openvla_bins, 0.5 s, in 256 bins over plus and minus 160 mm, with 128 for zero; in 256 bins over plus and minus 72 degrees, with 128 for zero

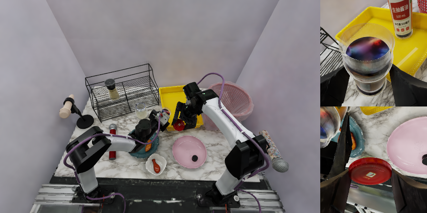R 100 96 759, -32 42 85, 91 39 14, 66. L 17 56 847, 59 -60 54, 75 65 -9, 65. Camera 846, 0 -63 -78

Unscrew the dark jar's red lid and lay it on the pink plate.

162 167 146 117 151 144 72 171 111 159 115 142 125 70
